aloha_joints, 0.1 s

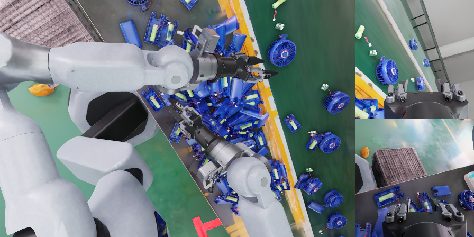R joints 30 72 -77 103 24 4 -46, 265 180 140, -33 56 -76, 37 82 44, 44. L joints 58 -35 -7 -110 -123 5 -9, 561 160 169, 82 -52 -23, 4 -35 93, 60. Camera 320 470 753, -8 -48 -87, 89 -43 16
[1.019, -0.612, -0.118, -1.915, -2.153, 0.081, -0.165, 0.66, 0.518, 1.258, -1.348, 1.800, 0.422, 0.076, -0.806, 0.49]

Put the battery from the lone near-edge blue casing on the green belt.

[1.193, -0.576, -0.177, -1.985, -2.203, 0.069, 0.035, 0.67, 0.593, 1.242, -1.355, 1.839, 0.277, 0.212, -0.933, 0.49]
